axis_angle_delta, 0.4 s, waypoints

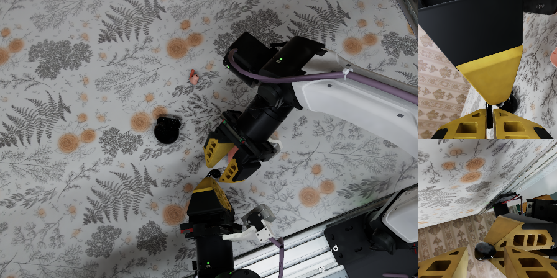R 199 -55 116, -40 74 -54, -92 -29 27, 29. L 183 -31 114, 94 -29 -16, -26 -35 -90, 4. Camera 133 -6 762, 18 -8 -98, -36 -93 1

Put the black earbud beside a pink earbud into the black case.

right position: 0.0 0.0 -0.2; rotation: -0.75 -0.66 -0.05 0.3; gripper: 2.9
left gripper: 0.0
